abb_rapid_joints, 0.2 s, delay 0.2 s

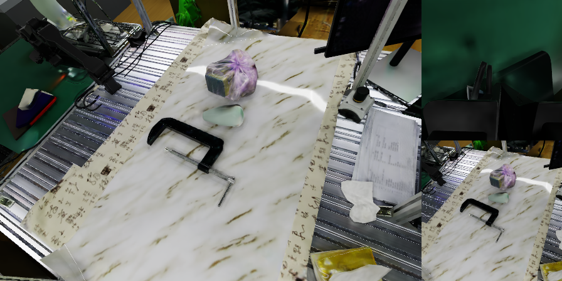R joints 10 153 130 -41 8 -83, 605 80 -24, 45 -5 -89, 89 3 45, 0. Camera -968 161 686, 48 -28 -83, -71 -68 -18
MoveAbsJ [9.8,153.2,130.1,-40.9,7.5,-83.3], vmax, fine, tool0;
g_MoveTo 0.0;

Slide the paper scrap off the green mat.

MoveAbsJ [9.8,152.7,130.2,-43.2,6.9,-83.4], vmax, fine, tool0;
